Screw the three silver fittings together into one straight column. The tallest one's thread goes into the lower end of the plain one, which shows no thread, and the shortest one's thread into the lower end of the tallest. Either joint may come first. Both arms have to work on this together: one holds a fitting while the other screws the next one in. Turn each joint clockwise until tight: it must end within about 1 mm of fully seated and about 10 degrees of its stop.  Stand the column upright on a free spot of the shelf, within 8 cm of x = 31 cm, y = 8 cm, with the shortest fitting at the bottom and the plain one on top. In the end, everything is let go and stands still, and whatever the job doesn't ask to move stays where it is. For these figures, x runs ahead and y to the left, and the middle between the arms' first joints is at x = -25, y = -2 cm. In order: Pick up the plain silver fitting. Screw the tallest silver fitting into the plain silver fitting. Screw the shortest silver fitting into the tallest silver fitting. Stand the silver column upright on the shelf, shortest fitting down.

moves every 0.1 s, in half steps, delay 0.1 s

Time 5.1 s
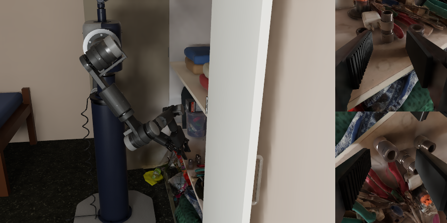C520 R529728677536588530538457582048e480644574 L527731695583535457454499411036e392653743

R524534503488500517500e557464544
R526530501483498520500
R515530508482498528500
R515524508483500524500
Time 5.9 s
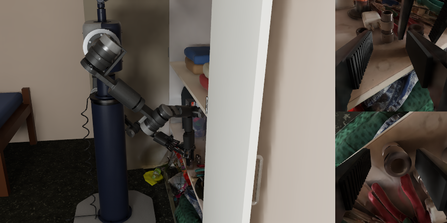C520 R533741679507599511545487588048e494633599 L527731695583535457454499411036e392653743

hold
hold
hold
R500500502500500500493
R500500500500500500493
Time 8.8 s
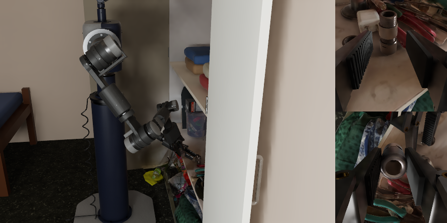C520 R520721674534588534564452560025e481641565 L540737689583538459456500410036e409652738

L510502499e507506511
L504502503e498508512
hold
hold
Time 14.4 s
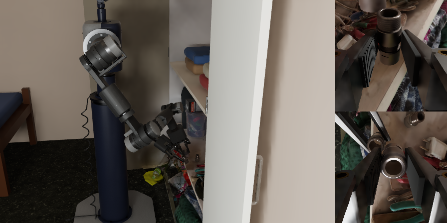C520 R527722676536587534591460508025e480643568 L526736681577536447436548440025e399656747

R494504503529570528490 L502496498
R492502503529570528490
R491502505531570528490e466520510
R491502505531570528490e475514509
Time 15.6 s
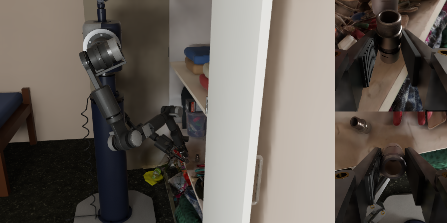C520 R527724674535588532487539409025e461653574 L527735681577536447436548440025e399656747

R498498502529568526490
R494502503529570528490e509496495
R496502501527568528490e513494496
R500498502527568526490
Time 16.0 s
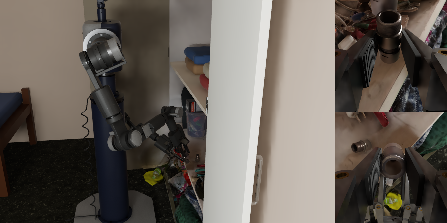C520 R527724674535588533434548442025e461653574 L526735681577536447436548440025e399656747

R497498504527568526490
R496500503529568528490e504498497
R496500503529568528490
R496502501514536514490
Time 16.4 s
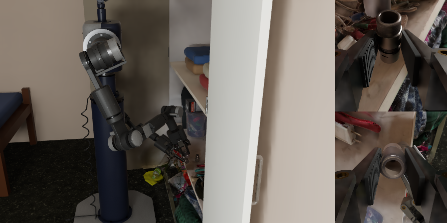C520 R527723675535587534407538498025e461653574 L526735681577536447436548440025e399656747

R496502503504506503490e502498498
hold
hold
hold
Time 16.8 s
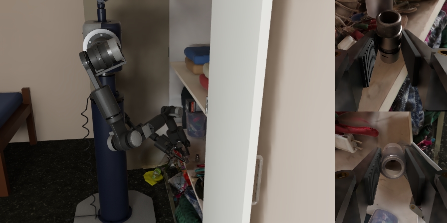C520 R527724674535587533406534508025e461654574 L526735681577536447436548440025e399656747

R498500502
R498500502
R496500501
R500496498
R505492495
R507488491
R508484489
R503482490491480493490
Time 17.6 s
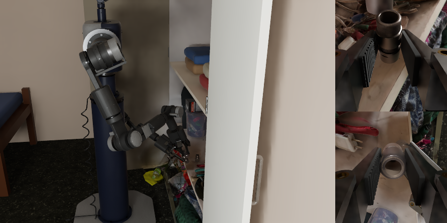C520 R526722674534588534406533508025e462653572 L527735680577536447436548440025e399656747

R497482492484462484490
R495480491475438474490e564460460
R489482492468418467490e582448459 Le500506514
R493488491464414465490 L502502502497496504490e500506512
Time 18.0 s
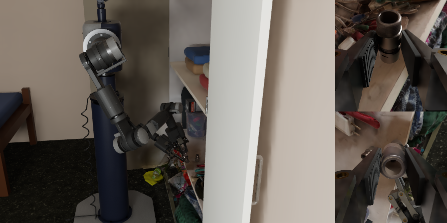C520 R524719673533588534417544467025e470648567 L527734680577535447436548440025e399656747

R489492494464414465490 L504502503495496507490
R490494501466414465490 L507504505492490513490
R492498499466414465490 L511506506492486515490
R498498500466414465490 L511504506487484518490
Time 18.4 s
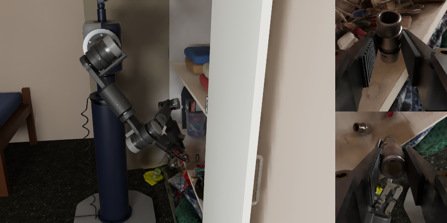C520 R520717672534588534472544415025e484638563 L528735681577538450437541434025e399656748

R500498500466416465490 L512502504485484520490
R502498498466416465490e547456508 L514504504487484520490
R504498497464414465490e543458510 L514504504487484520490
R504498499466416467490 L514502504487484518490
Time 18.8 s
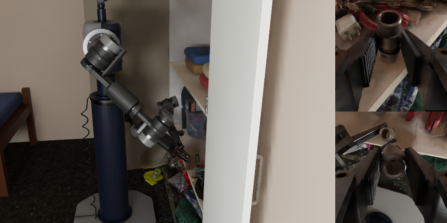C520 R520717672534588534543518411025e496627564 L531736683577546456441524423025e400656748

R506496499466416467490 L514504504487484518490
R506496497466414465490 L512504504487484520490
R506496499466414465490e525470511 L514502502487486520490e529514538
R508498499466414465490e513484508 L512508500490490515490e532512535
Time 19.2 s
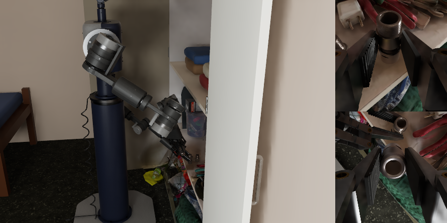C520 R520717672534588534589481459025e506616568 L534737684575554461450506413025e403657749

R502500502468416467490 L512514502495494509490
R500500500466416467490 L506516501497496506490
R504496499466414465490e518474515 L502516500
R506496501474430470490e500498498 L498516498e509502505
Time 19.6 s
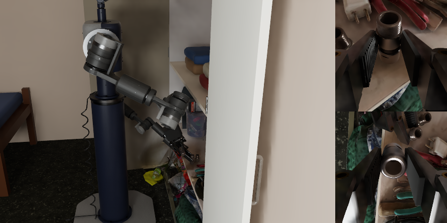C520 R521717672534588534584456531025e511609572 L537739685574557463455501411025e408658752

R500500500480450481490 L496512497e509502509
R498500500489472490490 L496508499
R504496501498494498490e495508495 L496506501
Re491516491 L496504499
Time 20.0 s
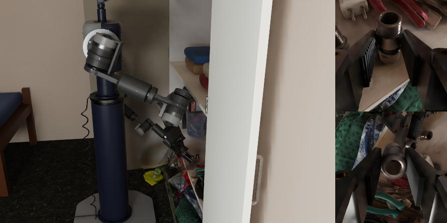C520 R521717672534588534564452560025e513607574 L537740684574556463455500411025e409658751

L496504497
L496504497
L496504499
hold
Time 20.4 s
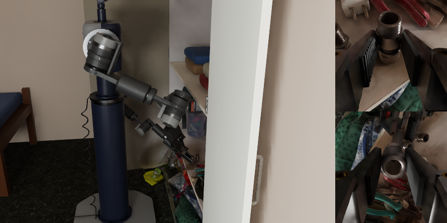C520 R520716673534587535563452560025e512608573 L537740685574557463455500411025e409658751

hold
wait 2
L500502500e505502507
L500504500e505502505
L502504502502500500516
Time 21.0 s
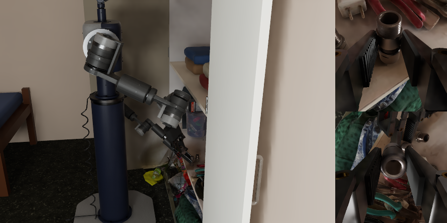C520 R520716673534587535563452560025e512608572 L536740684573556462455499411025e409658752

L500502502500500502516
L500498498498500500514
Le495496489
L498504502
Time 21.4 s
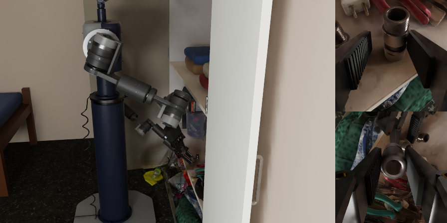C520 R520716673534588535563452560025e512608572 L538741686574557463455501411038e410658753

hold
hold
L500500498499502496500
L502500498497502494500
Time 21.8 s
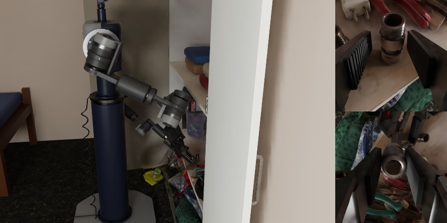C520 R520716673534588535563452560025e512608572 L538740685574555462454501411038e410657751

L498506500491500491500
L501502496488502484500
L496506497486500486500
L499504496488504484500
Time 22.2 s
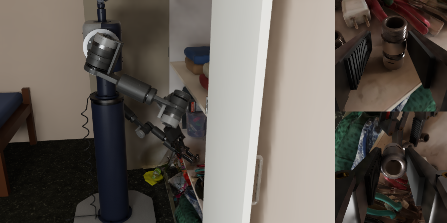C520 R520716673534588535563452560025e512608572 L539740685578546458452500412038e410653741

L498504498492504487500
L500502498494502487500
L501498496495502489500
L499500496497502494500e517502508
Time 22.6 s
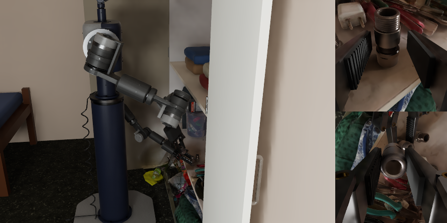C520 R520716673534588535563452560025e512608572 L538742683581536453450499413038e415652740

L497496494e507502507
L495496493
L495496493
L497496496
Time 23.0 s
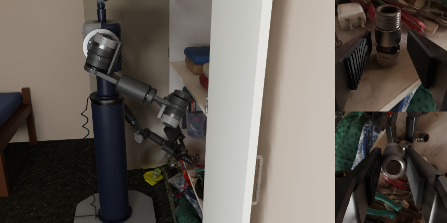C520 R520716673534588535563452560025e512608572 L538742684581535453450499413038e417653742

L499498496
hold
hold
hold
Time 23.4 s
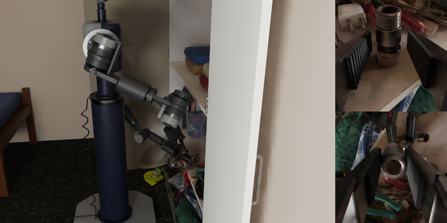C520 R520716673534588535563452560025e512608572 L538742684581534453450500414038e417652742

hold
L500496500500500500491
L502494500500500500491
L502496500500500500473
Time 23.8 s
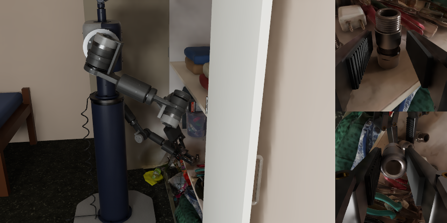C520 R520716673534588535563452560025e512608572 L539741684581533453450500414033e417652742

L500500500500500500480
L500500500500500500485
L500500500500500500485
L500500500500500500485
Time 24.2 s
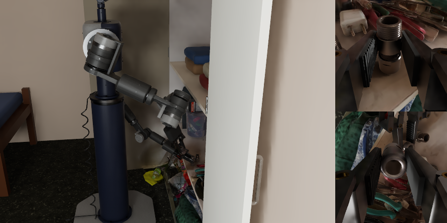C520 R520716673534588535563452560025e512608572 L539740684582533453450500414024e416653742

L500494500
L500486500
L496482499
L492482497
L481484491512508489490
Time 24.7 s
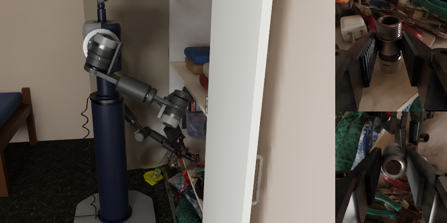C520 R520716673534588535563452560025e512608572 L539736683582533452450499414024e413653742

L473484488525518481490
L471490490529520480490e471512522
L471494490529520478490
L469496488529520478490
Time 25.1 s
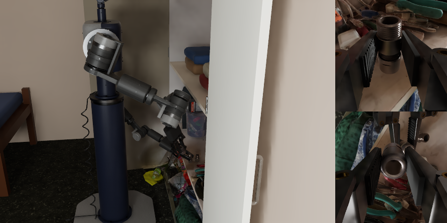C520 R520716673534588535563452560025e512608572 L535733681580531449442519421024e408654744

L471498490529520478490
L477494491522516483490
L481492493518512488490
L487490494509506493490
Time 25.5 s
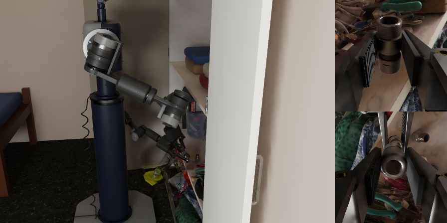C520 R520716673534588535563452560025e512608572 L529732678577530443437545437024e403656747

L490490497
L496494497e490504511
Le496504512
hold
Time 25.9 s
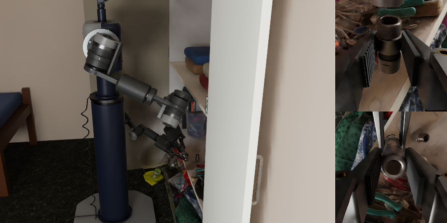C520 R520716673534588535563452560025e512608572 L527731677577530443436547439024e401656748

hold
hold
R496506503
R489510507
R491512507e473542490
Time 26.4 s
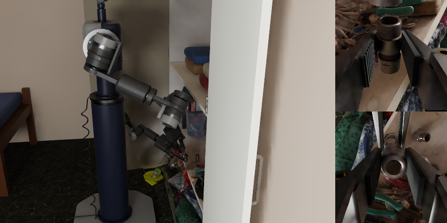C520 R520717673534588535563452560025e511609572 L526731677576530443436547439024e400656748

R497512506e468548484
R496510501
R496502499
hold
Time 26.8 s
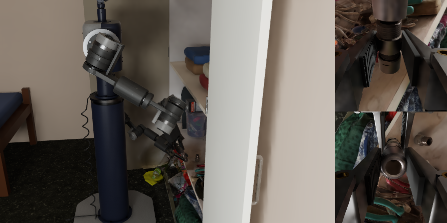C520 R519719674533588535563452560025e508615571 L526731677576530443436547440024e400656748

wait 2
R500500502
hold
R503504504500504500490e481526493
R505510505502506502490e475534493
R499516506507516507490
R501514504511526510490
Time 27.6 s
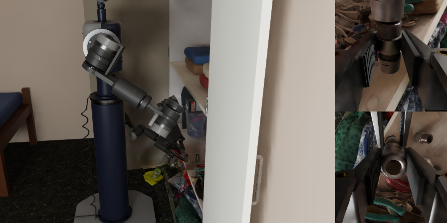C520 R520720675534588534567452557025e504619570 L526732678576531443436547439024e400656748

R499512504516540516490
R502510502519552521490
R500508502525562526490
R498504502529570528490
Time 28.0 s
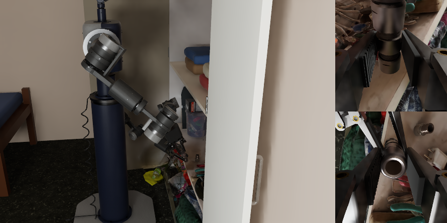C520 R521721676534587535587457524025e498627569 L527732678577531443436547439024e400656748

R498502500529572528490
R496504499529570528490
R496504501528570530490
R494504501526570530490
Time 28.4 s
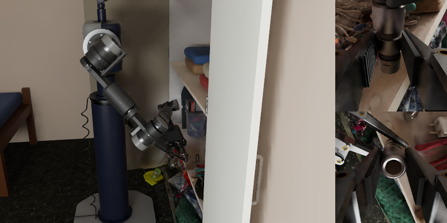C520 R521721676534587535591478465025e487636566 L527732678577531443436548439024e401657749

R496502501527572528490
R496502503529572528490
R492504503529570528490
R494504501529570528490
